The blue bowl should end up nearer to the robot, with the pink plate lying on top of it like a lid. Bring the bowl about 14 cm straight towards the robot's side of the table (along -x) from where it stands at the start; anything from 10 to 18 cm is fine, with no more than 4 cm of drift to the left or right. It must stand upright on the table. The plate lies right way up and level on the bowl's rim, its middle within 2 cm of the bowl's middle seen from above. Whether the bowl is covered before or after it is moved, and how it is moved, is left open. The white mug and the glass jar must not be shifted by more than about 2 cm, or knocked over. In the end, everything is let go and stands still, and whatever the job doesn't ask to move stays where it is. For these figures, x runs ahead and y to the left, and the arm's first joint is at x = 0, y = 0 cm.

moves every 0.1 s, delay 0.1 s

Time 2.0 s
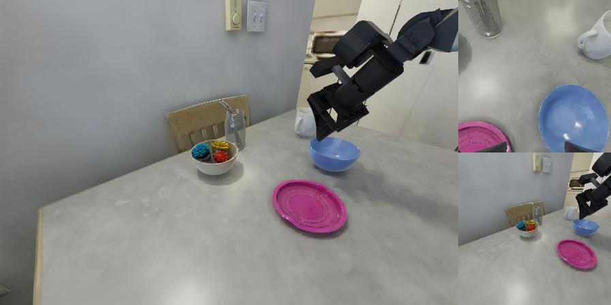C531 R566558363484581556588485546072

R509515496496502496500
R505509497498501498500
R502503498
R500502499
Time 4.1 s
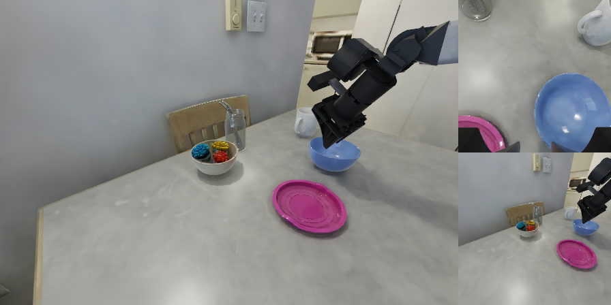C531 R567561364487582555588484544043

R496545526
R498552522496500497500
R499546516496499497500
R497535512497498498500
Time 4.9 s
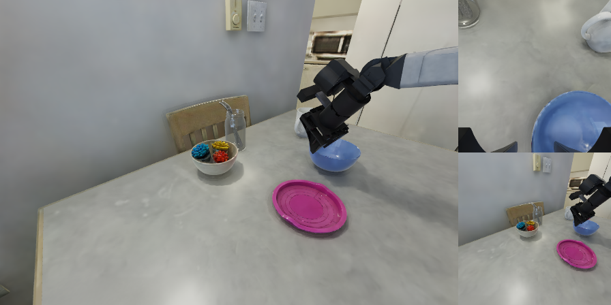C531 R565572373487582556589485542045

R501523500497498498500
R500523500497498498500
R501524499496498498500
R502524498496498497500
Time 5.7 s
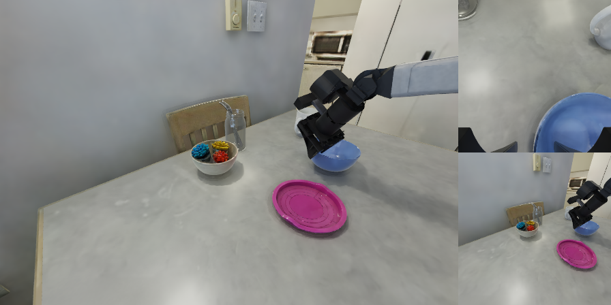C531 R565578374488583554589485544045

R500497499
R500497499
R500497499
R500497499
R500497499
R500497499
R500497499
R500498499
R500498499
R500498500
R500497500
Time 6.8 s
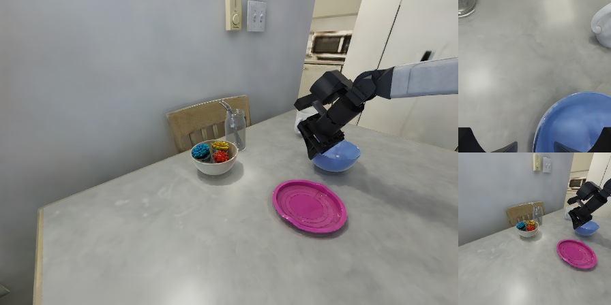C531 R566578373488584553588485544045

R500497500501500500460
R499497501501500500460
R499497501501500500468
R499497501501500500490
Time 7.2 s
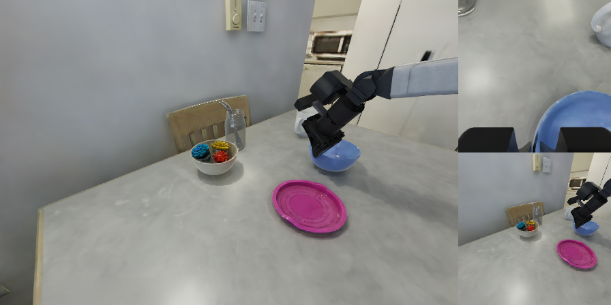C531 R566578373488584553588485544002

R499497501
R499497501
R499497502
R501491501
R502484500
R511478488
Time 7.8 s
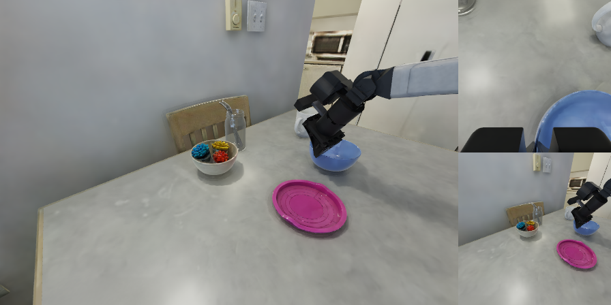C531 R566578373488584553588485544002

R520473477
R533473461
R537471457505500503498
R534476462508500505498
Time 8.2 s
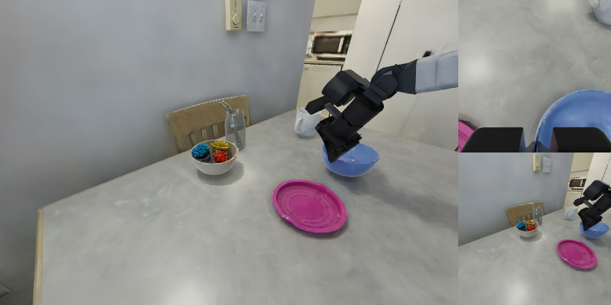C531 R579575356492588547588483545002

R530483470509500506498
R521492482509500506498
R516498488508500505498
R509503497507500505498
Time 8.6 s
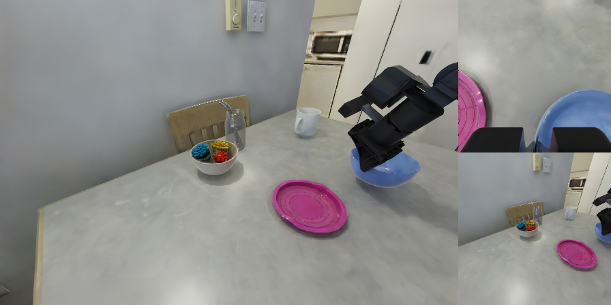C531 R587575346491587549588484545002

R504505501507500504498
R501503505506499504498
R499500507506499504498
R499496507506499504498
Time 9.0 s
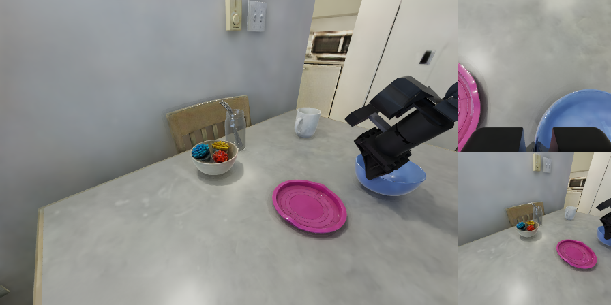C531 R588578345490586551588484545002

R499495506505500503498
R500495505504500503498
R501494504504500503498
R501495504504500502498
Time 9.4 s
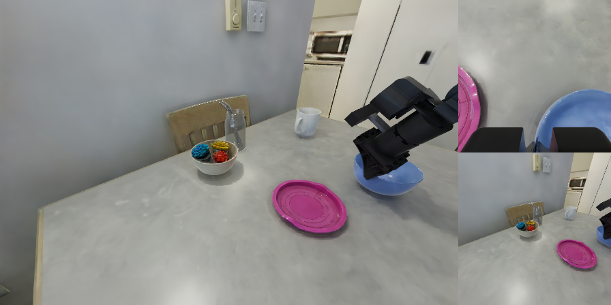C531 R588578346489585552588484545002

R501495503503500502498
R501495503503500502498
R500494503
R500496502
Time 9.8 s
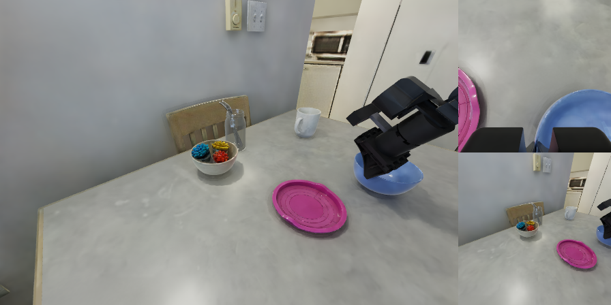C531 R588577346488584554588484544002

hold
hold
R501502498
R501502498
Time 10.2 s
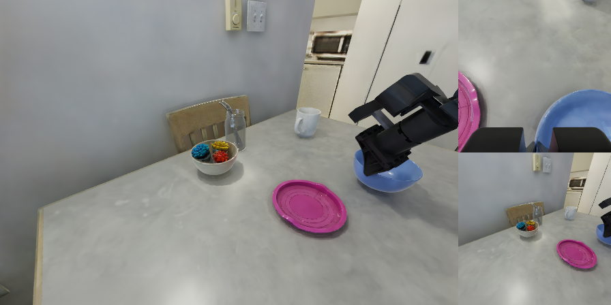C531 R588577347488583555589484544002

R500502498
R500502498
hold
R500501499499500500540
R500500499499500500540
R499494497499500500540
R498487495499500500540
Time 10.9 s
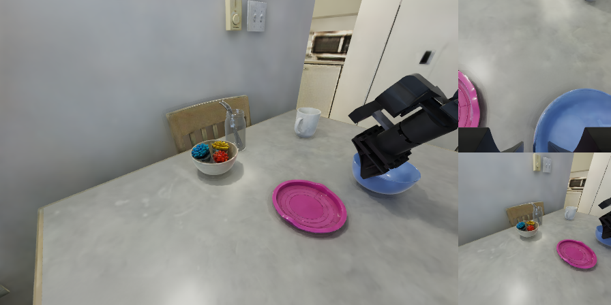C531 R588577347488583555588484544048

R487473484499498499525
R476461473499497499516
R456459460498493497500
R440462450498490496500
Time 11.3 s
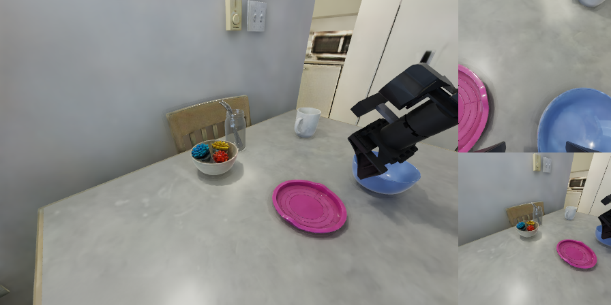C531 R582568342485582555586484548075

R435476444497488494500
R439490443495487491500
R443508446494488488500
R443523450493488485500
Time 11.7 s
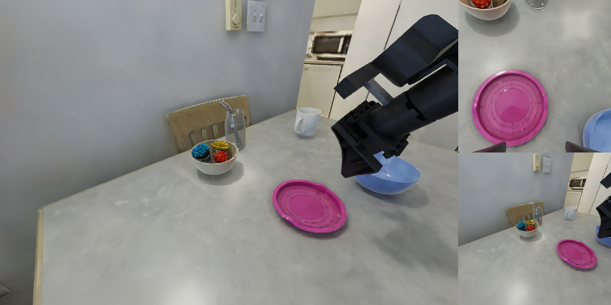C531 R556555326472580553574483565074

R450537455494491485500
R456542460495492486500
R476540474496497488500
R489536487497500491500
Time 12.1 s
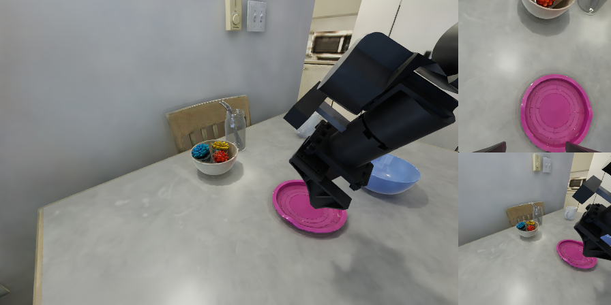C531 R537563312472584546562480576074

R500526496498502493500
R503519500499503494500
R503516501499504495500
R503516500499503495500
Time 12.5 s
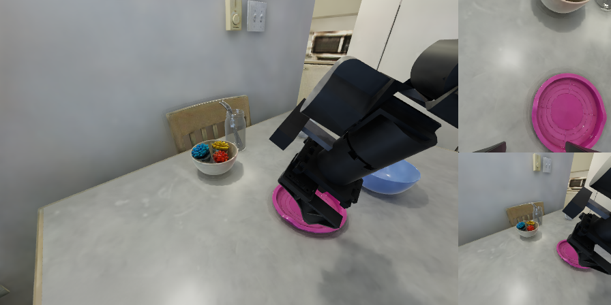C531 R537565311473585545561479576074

R503516500499503495500
R503516500499503495500
R503515499499503495500
R503510499499502496500
R502503499
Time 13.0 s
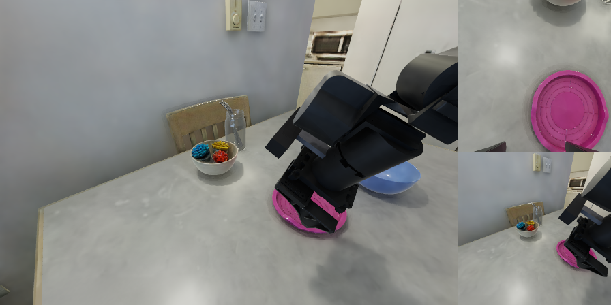C531 R537570311478587545562477575074

hold
R499497500
R499498500
hold
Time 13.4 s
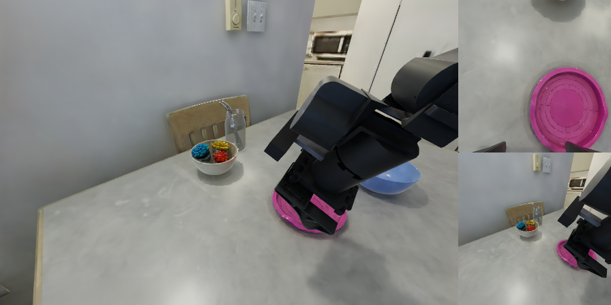C531 R538570311479587545562477575074

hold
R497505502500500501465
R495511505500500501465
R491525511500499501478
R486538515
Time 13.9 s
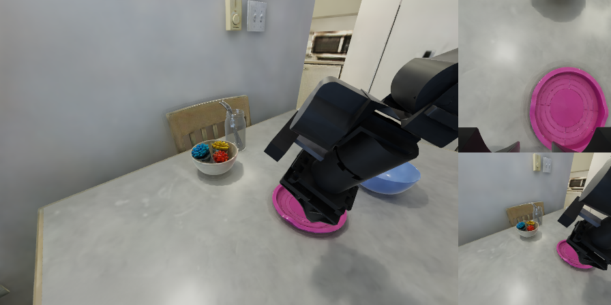C531 R538571311480587545562476575031

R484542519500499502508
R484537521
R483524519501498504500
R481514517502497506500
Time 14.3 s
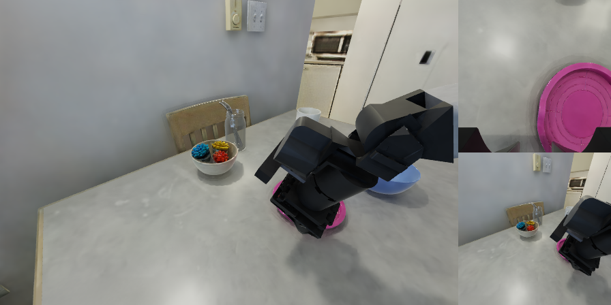C531 R537585315484589544563475574040

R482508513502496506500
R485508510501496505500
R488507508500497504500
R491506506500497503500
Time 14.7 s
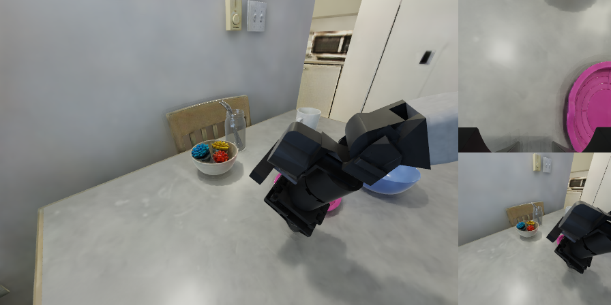C531 R534587318481587545563476573040

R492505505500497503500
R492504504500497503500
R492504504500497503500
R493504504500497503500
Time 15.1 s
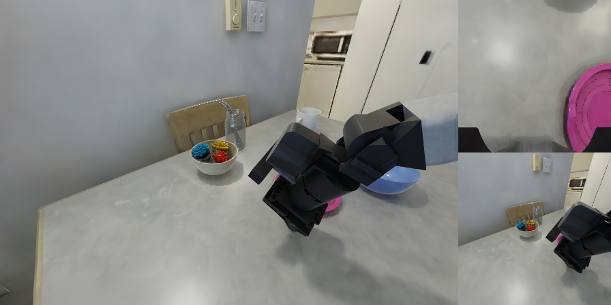C531 R533587318481587545563476574040

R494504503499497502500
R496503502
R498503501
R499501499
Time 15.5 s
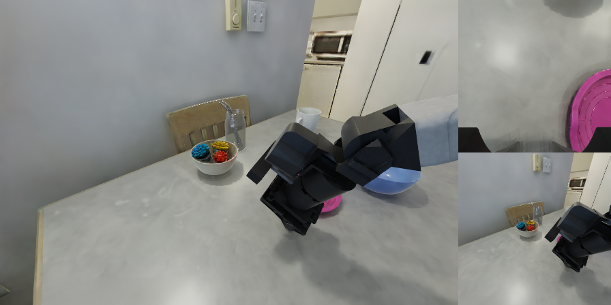C531 R532588319478587544562477575040

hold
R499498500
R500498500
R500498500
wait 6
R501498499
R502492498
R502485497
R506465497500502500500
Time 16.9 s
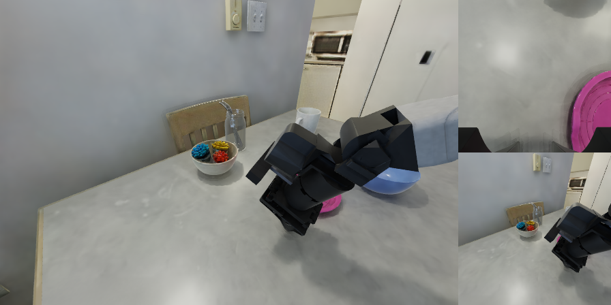C531 R532587319478587544562478576040

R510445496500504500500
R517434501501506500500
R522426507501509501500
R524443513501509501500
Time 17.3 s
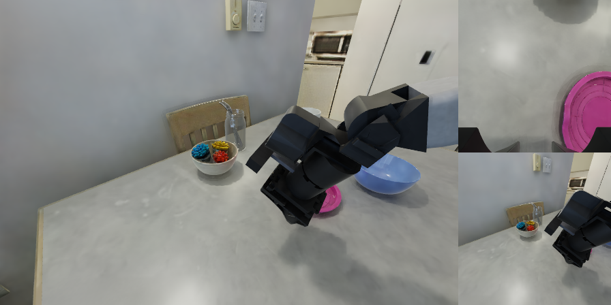C531 R532576319479587544563478575040

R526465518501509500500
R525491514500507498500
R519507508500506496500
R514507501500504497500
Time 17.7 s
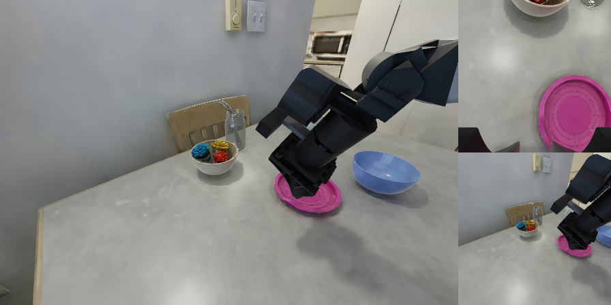C531 R537570326480587546568479570040

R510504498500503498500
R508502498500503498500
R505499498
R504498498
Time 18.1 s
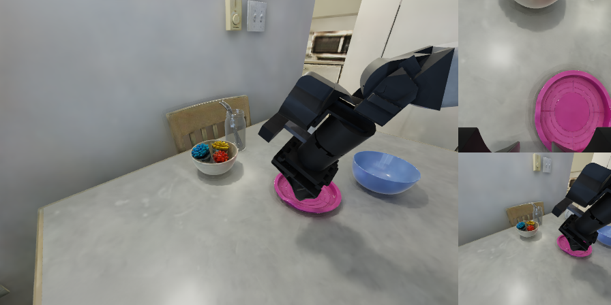C531 R538571326481587545568478570040

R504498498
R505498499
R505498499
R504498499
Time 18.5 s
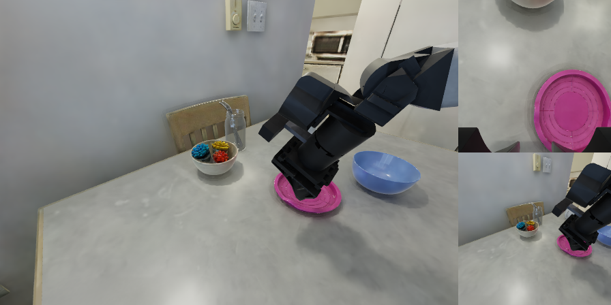C531 R538572326483587546569477569040

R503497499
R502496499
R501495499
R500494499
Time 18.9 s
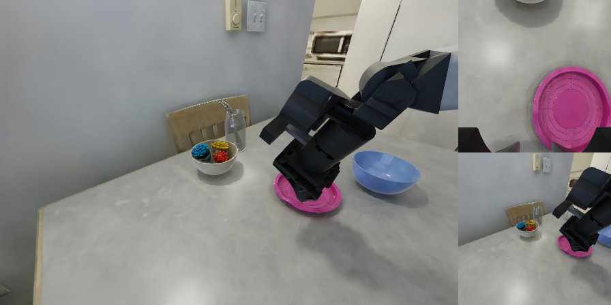C531 R539572326484587546569477568040

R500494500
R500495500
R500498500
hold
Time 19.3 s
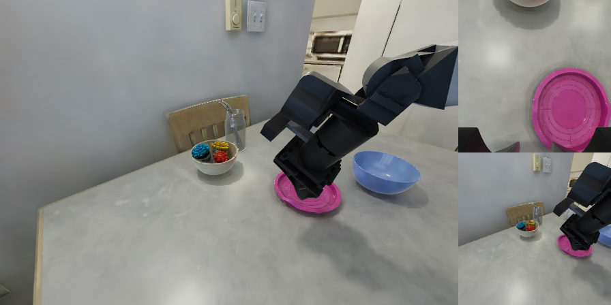C531 R539571326483587546569477568040

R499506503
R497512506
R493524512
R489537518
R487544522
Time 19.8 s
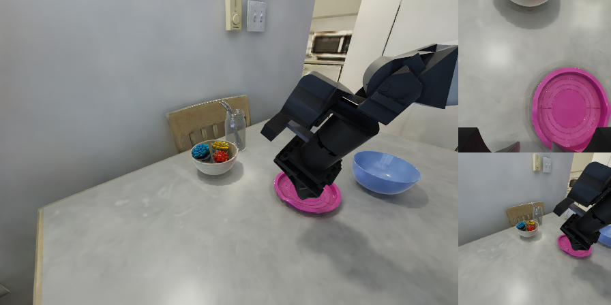C531 R538572327483587547570477568040

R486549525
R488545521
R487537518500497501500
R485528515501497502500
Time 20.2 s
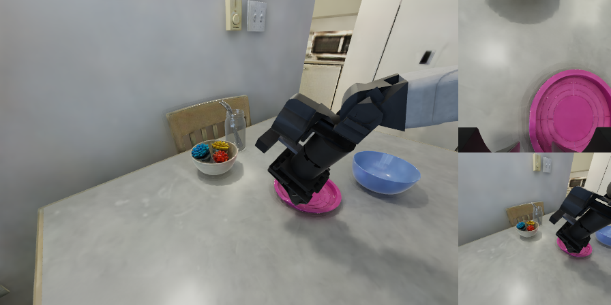C531 R538581331486588546570476567040

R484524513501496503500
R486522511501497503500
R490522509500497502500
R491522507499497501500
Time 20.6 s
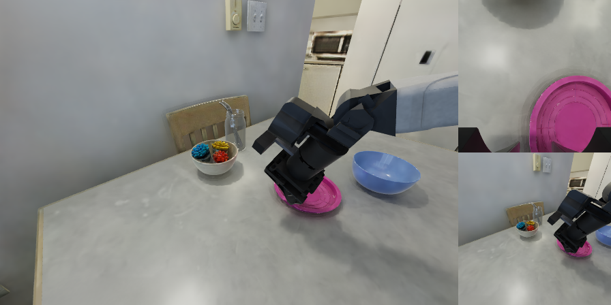C531 R536581332484587547571477567040

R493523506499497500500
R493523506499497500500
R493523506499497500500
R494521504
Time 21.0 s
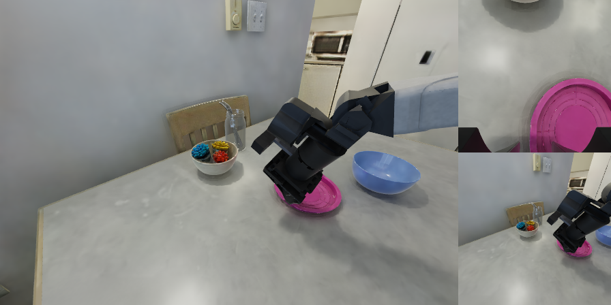C531 R535585334483587547570477568040

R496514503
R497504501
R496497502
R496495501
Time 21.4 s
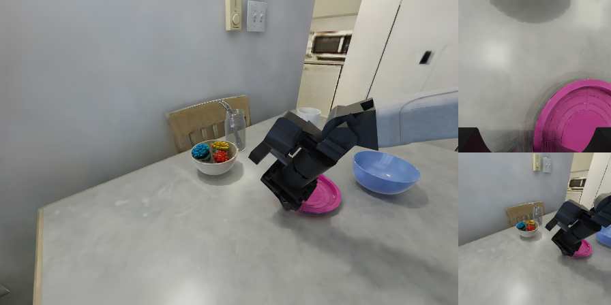C531 R535588334483587546568477569040

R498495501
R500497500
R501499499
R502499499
